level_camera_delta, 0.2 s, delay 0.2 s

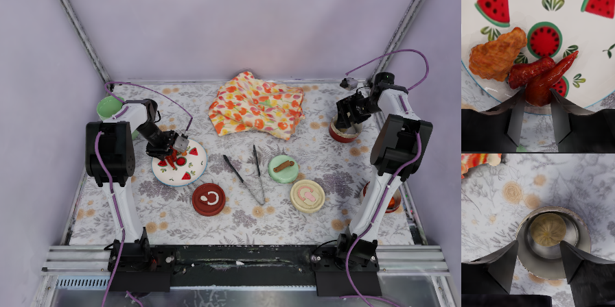R 410 866 661, -38 81 44, 84 10 53, 64. L -259 910 551, 37 93 -8, -23 1 -97, 35. Camera 937, -1 86 52, 100 2 0

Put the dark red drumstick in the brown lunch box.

R454435486536505501499 L501491503500500500465
